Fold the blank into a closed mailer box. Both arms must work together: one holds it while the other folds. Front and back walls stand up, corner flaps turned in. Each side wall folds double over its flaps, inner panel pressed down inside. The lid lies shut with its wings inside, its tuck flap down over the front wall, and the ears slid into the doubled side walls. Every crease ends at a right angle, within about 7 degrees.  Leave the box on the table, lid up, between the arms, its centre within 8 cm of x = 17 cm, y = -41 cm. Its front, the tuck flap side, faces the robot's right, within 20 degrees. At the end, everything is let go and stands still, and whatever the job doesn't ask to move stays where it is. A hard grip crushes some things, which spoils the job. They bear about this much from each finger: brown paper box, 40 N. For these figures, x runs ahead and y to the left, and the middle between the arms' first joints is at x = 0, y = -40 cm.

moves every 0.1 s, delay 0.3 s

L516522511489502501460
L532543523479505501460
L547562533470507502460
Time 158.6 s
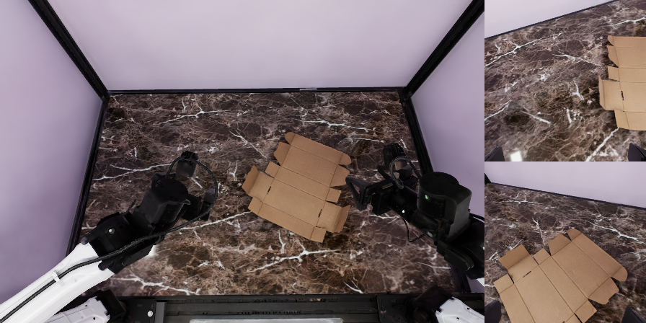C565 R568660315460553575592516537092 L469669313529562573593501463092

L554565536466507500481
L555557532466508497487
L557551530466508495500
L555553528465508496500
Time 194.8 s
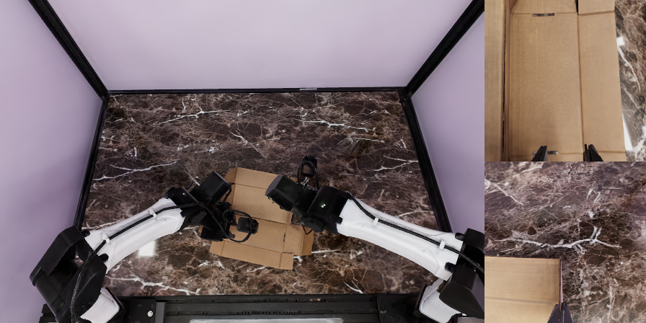C565 R534696317509584554597506475002 L490714292549586487478498402026

R515497496501503490500
R512497498501502492500
R509496500501501493525
R508496501502500493525
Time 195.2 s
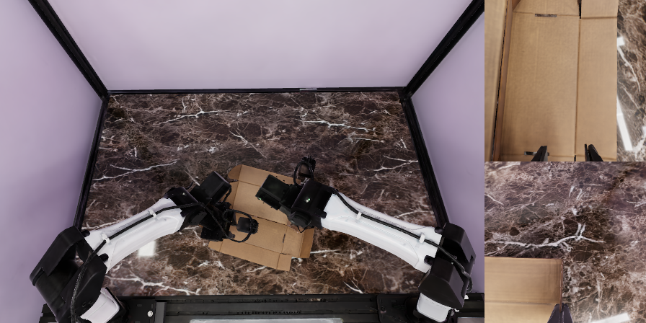C565 R537697316519584551595498469001 L490714292549586487478498402026

R506497501502500494517
R504499500501500495500
R502500500
hold
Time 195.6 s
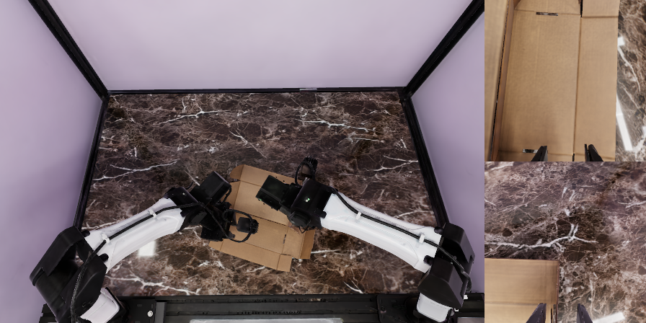C565 R538696316522583551595494468025 L490714292549586487478498402026

hold
hold
hold
hold
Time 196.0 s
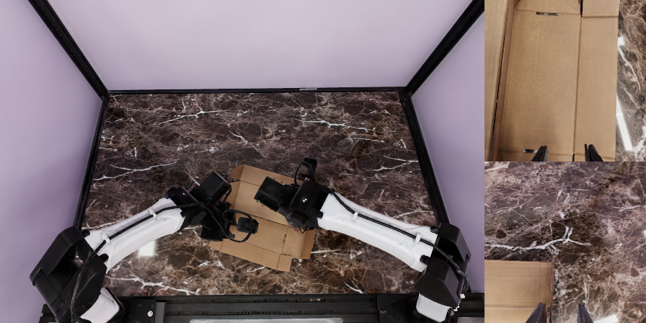C565 R539696316525582551594491468025 L490714292549586487478498402026

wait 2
R497503502500501502500
R495506503499502503500
R492509504498503504500
R490512505498503505500
R492511504498503505480
R495508502498502504480
R495505501498501504488
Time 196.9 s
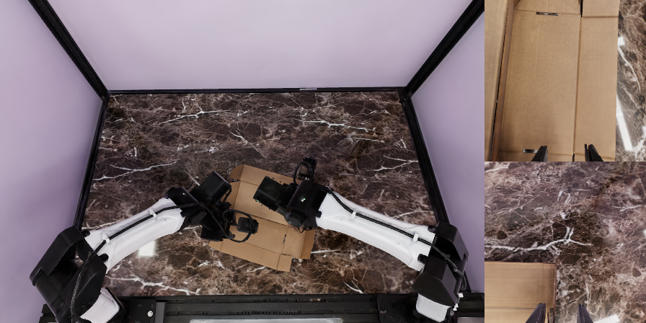C565 R538697317525582551594492467025 L490714292549586487478498402026

R495504500498501504500
R495504500498501504500
R496504500498501504500
R496504500498500503500
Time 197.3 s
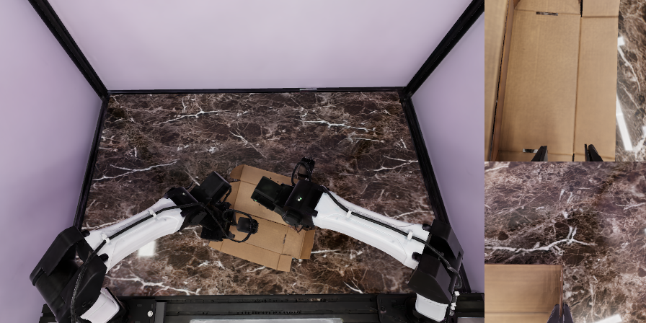C565 R537698317526582551594492466002 L490714292549586487478498402026

R497504500
R499503500
R499502500
hold
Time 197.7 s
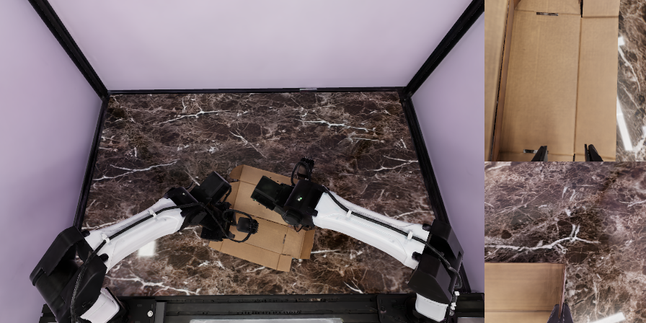C565 R536698317523583550594494465002 L490714292549586487478498402026

hold
hold
hold
hold
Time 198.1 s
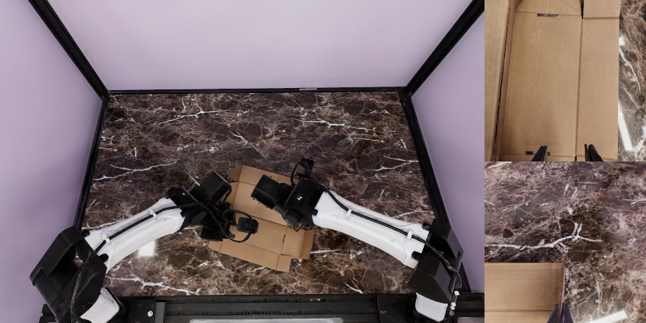C565 R536699317523584550594495465002 L490714292549586487478498402026

R501500500500500500522
R501500500500500500522
R501500500500500500515
hold
hold
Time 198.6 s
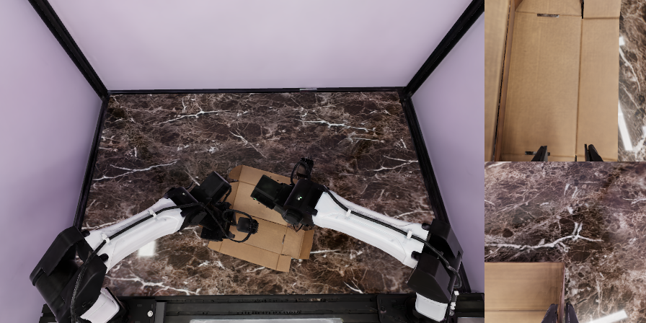C565 R536699317523584550594495465022 L490714292549586487478498402026

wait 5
R501501500500499500482
R501501500500498502482
R501502500500498503489
R500499501500497504500
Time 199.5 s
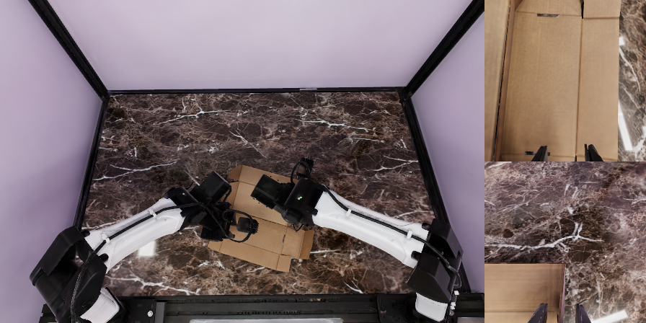C565 R536699317523584550594495465017 L490714292549586487478498402026

R498494502501497506500
R497490501501496507500
R497488501501497506500
R497488501501497505500
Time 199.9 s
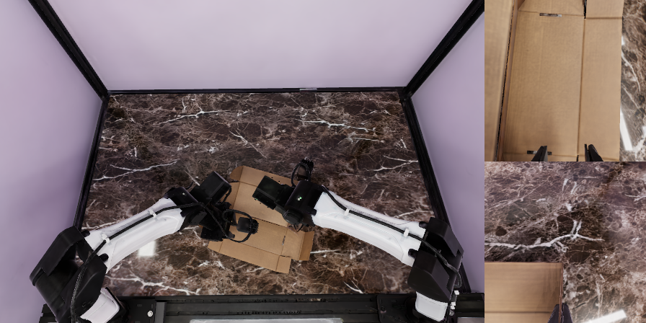C565 R537703317522585549594495466001 L490714292549586487478498402026

R496488501502498504500
R497489500502498503500
R498488499502499503500
R498489500502499503500
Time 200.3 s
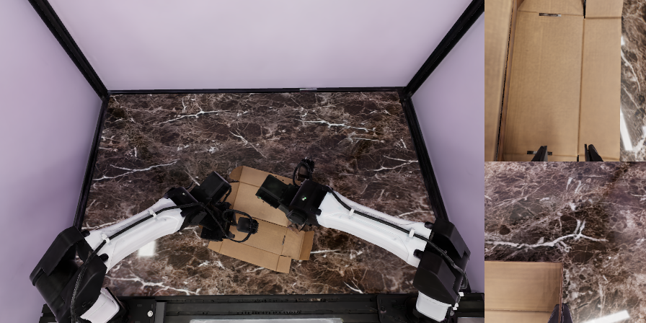C565 R537703318519585549595497468001 L490714292549586487478498402026

R499492500
R499497500
R500502500
R500503500
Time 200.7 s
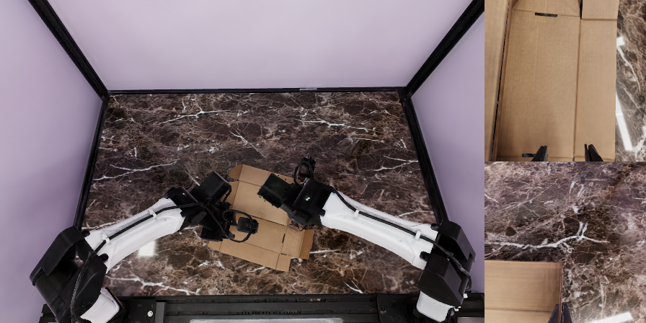C565 R536699318516585550595501469001 L490714292549586487478498402026

R500503500
R500503500
R500503500
R500503500
R500502500
R500502500
R500502500
R500502500499500499527
R500502500499500499527
R500502500499500499519
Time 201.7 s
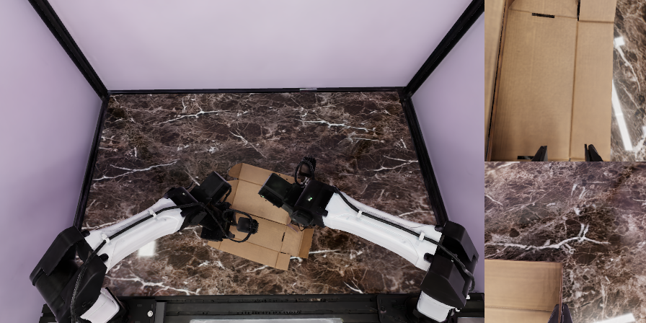C565 R536699318515585551595501469001 L490714292549586487478498402026

hold
R500502500
hold
hold
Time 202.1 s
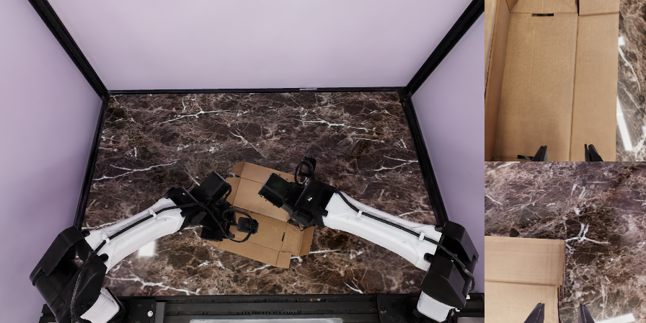C565 R536699318515585551595501469027 L490714292549586487478498402026

hold
R497501493
R494504487499501500500
R493508482
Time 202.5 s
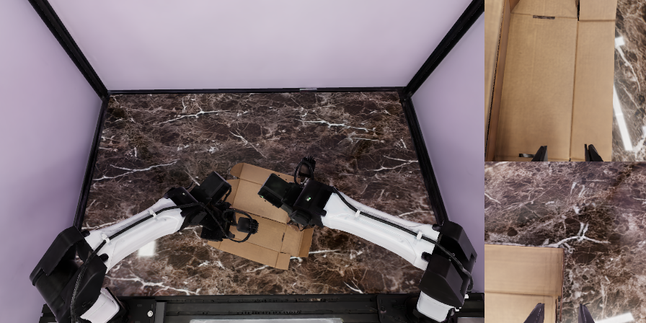C565 R537700318516585550595500469027 L490714292549586487478498402026

R491511477499502499500
R491512476
R493513476499503499500
R495512477499504499500
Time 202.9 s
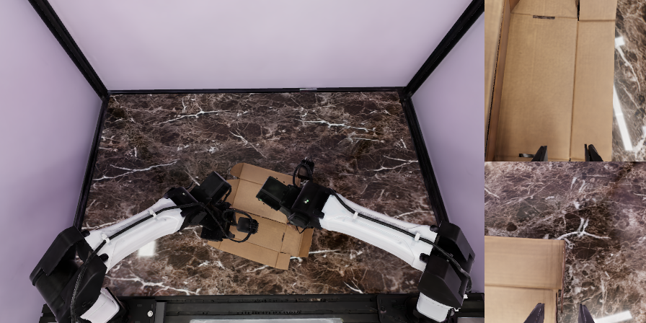C565 R535701314516585549595499470027 L490714292549586487478498402026

R497513477499504498500
R499510483499504498500
R501507489500503499500
R504503495500503500500
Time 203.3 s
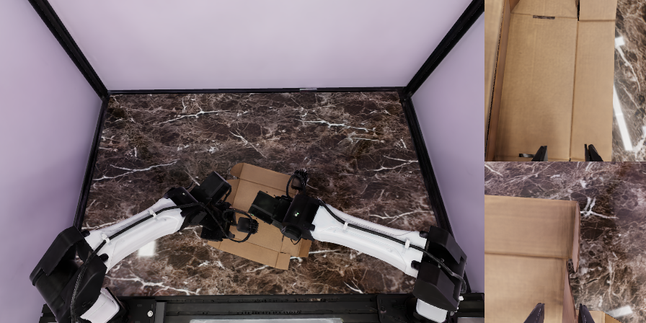C565 R531704308517586548595498470027 L490714292549586487478498402026

R504500498
R504500498
R503500498
R503500498
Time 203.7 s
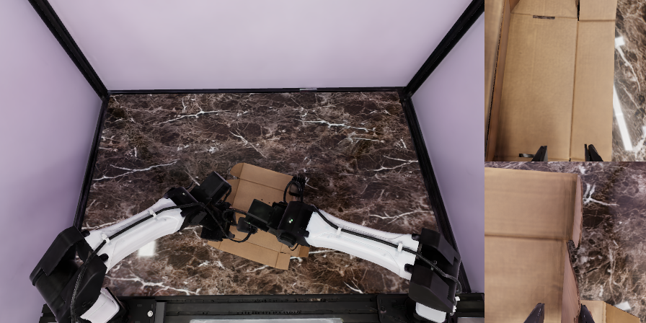C565 R531706306518586547595497469027 L490714292549586487478498402026

R503501498
R503500498
R503500498
R502499499
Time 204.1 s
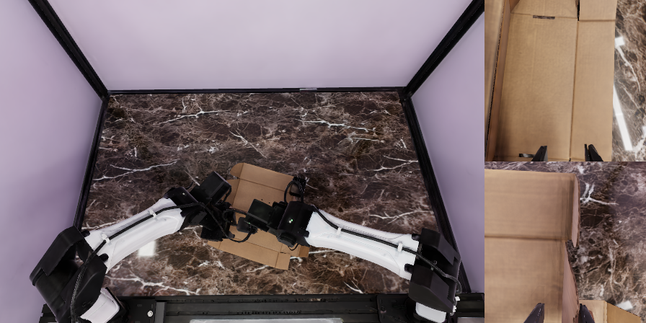C565 R531706306518586547594498467027 L490714292549586487478498402026

R500498500
R499497500
R499496500
R499497500
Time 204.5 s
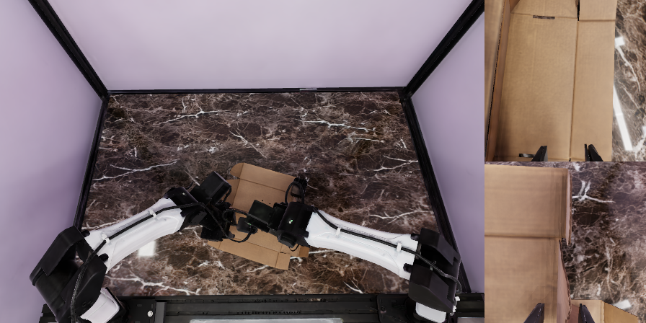C565 R532707305520586547594497467027 L490714292549586487478498402026

R499498501500500500500 L496505505500502500500
R499499503 L491510509500503500500
R499500504500501499500 L487515512500505500500
R498502506499501498500 L485519513500506501500
R497503507 L486524510498508501500
R496505508499502498500 L487526508497509501500
R498508507499502498500 L492520504497508500500
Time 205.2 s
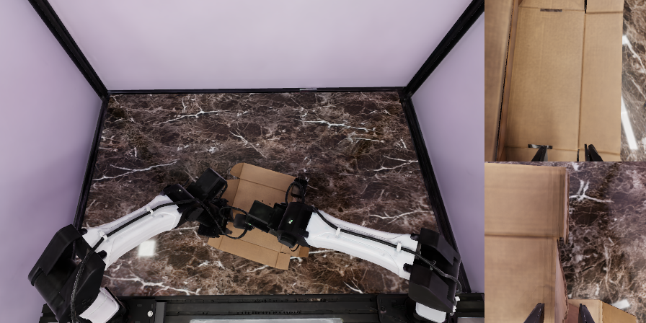C565 R532707305520586546594496467027 L487715296549587489477501403026

R499510506498502497500 L497513500497506499500
R500508505 L503506497497505498500
R499507505 L504504497497504498500
R499507505499501499478 L504504497497503498500
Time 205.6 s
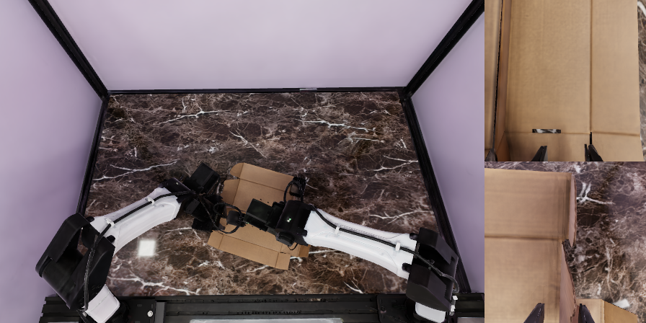C565 R531706306521586546594495467027 L482720299546588487473500404026

R498507505500501499478 L504504497497503498500
R499507504500501499486 L504504498497502498500
R499504503 L504502499
R499502502 L504499501
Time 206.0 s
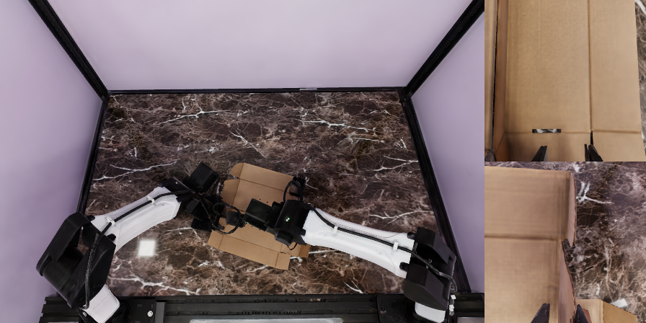C565 R531707306522586546594494466002 L483721299547587485470500404026

R499502501 L503497502
R499501501 L502497503
hold
hold
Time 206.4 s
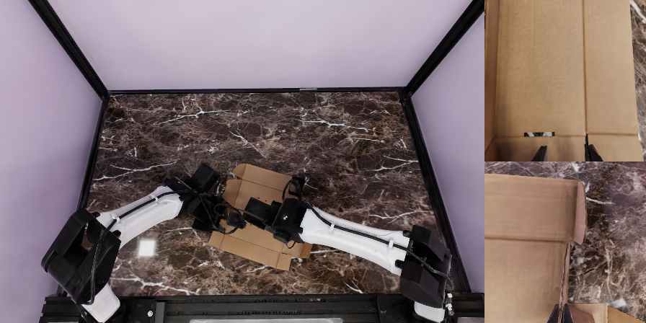C565 R531708306523586545594493466002 L484721298548586483469498405026

hold
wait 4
R499501500500500501526
R499501500500500501526
R500500500500500500519
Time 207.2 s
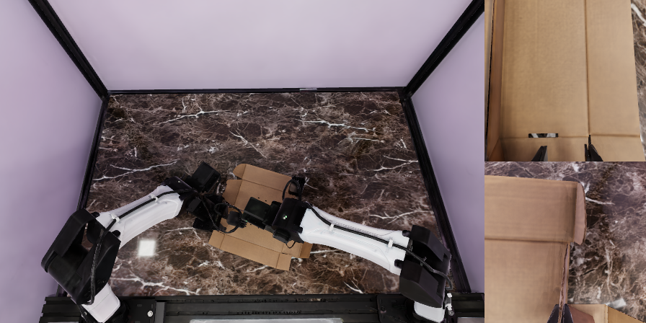C565 R531708307523586545594493466002 L484721299548586483469499405026

R502499499
R503499498
R503499498
R503499498
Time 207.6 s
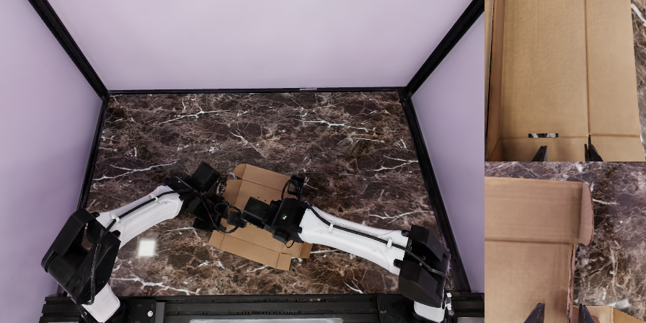C565 R530708307522586546594495465028 L484721299548586483469499405026

R503500499
R503500499
R500488493
R496477486
R493466482
R489460479
R494468482
R502477488
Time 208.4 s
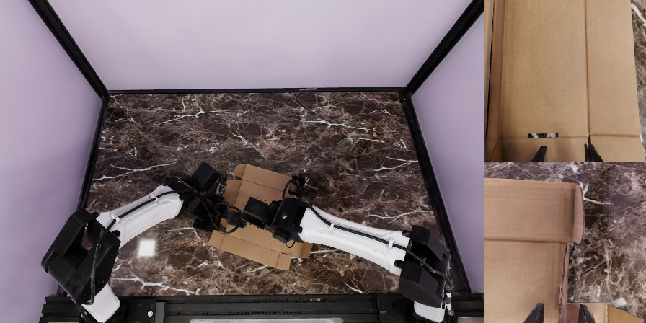C565 R531704306523586545593493465028 L484721299548586483469499405026

R510488476497488491500
R512492461496476485500
R513493446494464479500
R513491439494457476500
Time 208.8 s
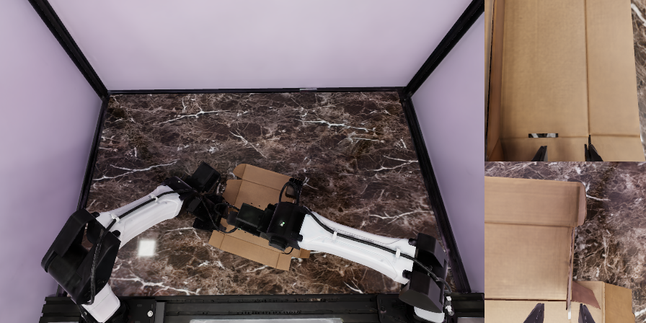C565 R529698301523586545594492466028 L484721299548586483469499405026

R501497443493452473500
R491507448493449470500
R482518450493446467500
R480528449493443464500
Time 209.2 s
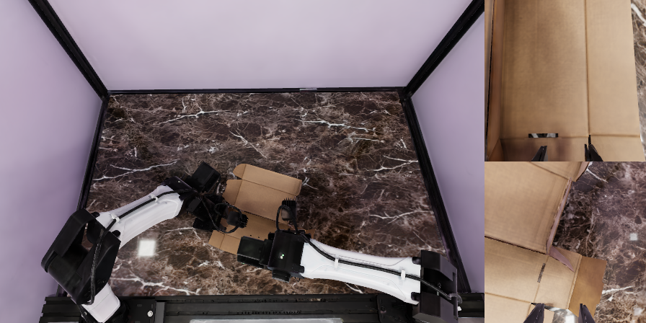C565 R531700283525585547596471502028 L484721299548586483469499405026

R472533470494449466500 L506502497
R465530492494455472500 L513504495
R457528511495461477500 L519506494
R456528519495463479500 L524508492
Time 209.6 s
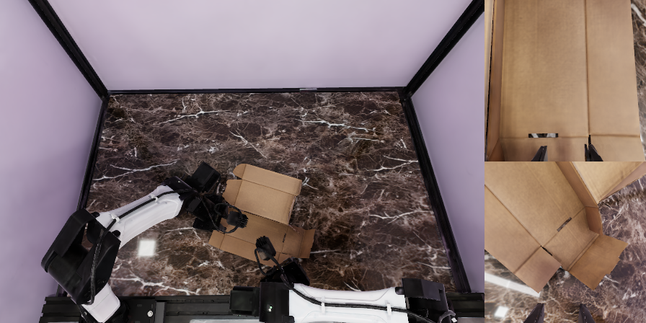C565 R526709265525581552568447550028 L484721299548586483469499405026

R467519516497472485500 L527509494
R479509510499480491500 L527508496501499500500
R490498505500488496500 L527507497
R492493504501493499500 L528506497
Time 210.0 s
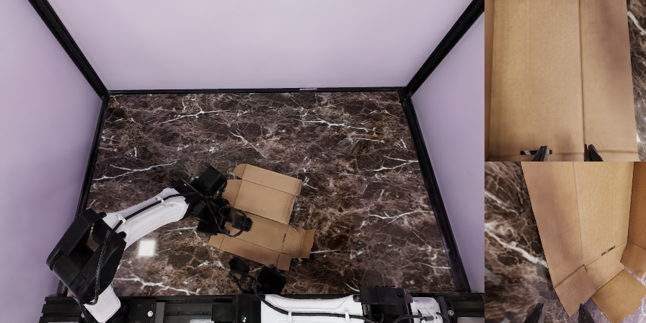C565 R514719267525580555536440571028 L488723295547586481468496405026

R493494504502495501500 L521504499
R493493504502496501500 L514502501
R493494503502497502500 L508501504
R495494502 L506501504
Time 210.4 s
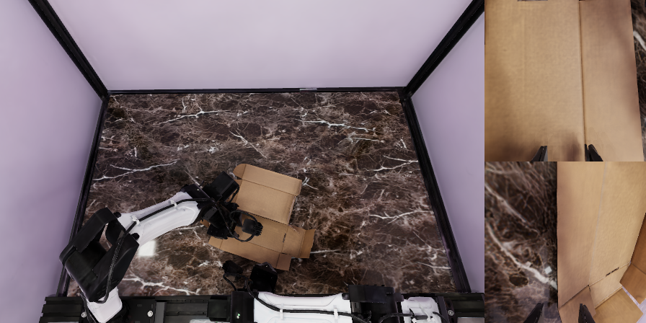C565 R514720268524579556527439574028 L495725293546587481467496406026

R496495501 L506501503
R498496501 L505501503
R498496500 L505500502
R499497500 L504500501
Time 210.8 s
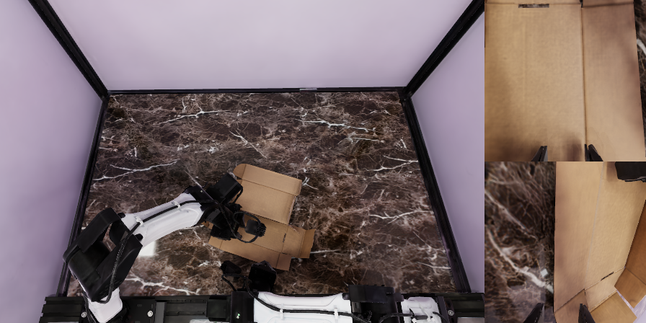C565 R512720269522578558525438574028 L496725294546587481468496405026

R499497499 L503500500
R500497500
R500497499
R500497500
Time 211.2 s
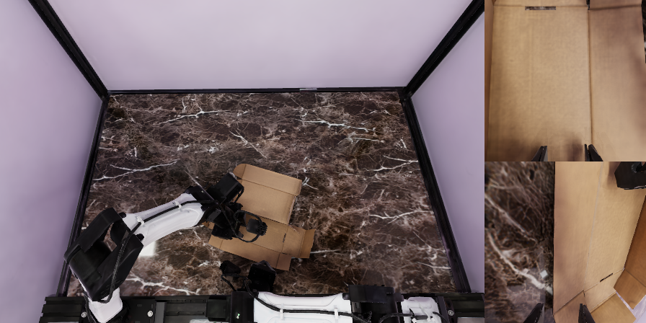C565 R512720269522578558525438574028 L497725294547587483469498405026

R500497500
R500498500
hold
hold
hold
